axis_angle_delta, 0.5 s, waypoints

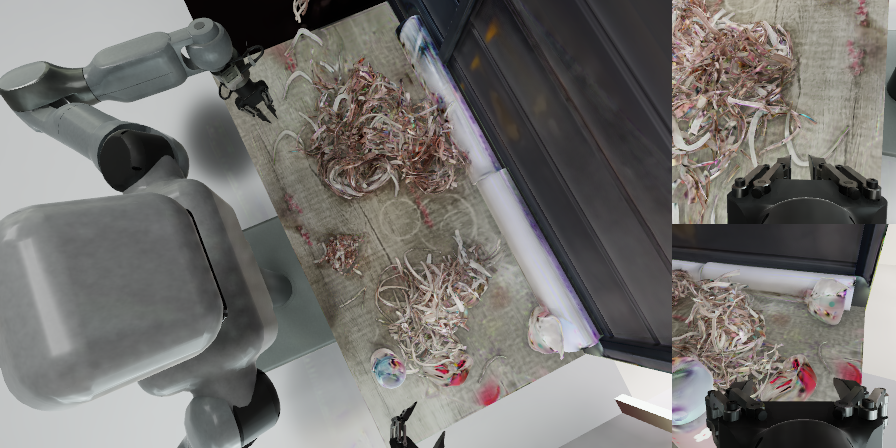R 299 -453 174, 76 31 -57, 37 -93 -1, 89. L 231 388 135, 26 -31 -91, -96 -21 -20, 21. Camera 211 -112 1220, 6 15 -99, 92 -39 0

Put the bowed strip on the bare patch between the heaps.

left position: -2.3 -2.9 -4.4; rotation: 0.52 0.20 -0.83 32.2; gripper: 2.0
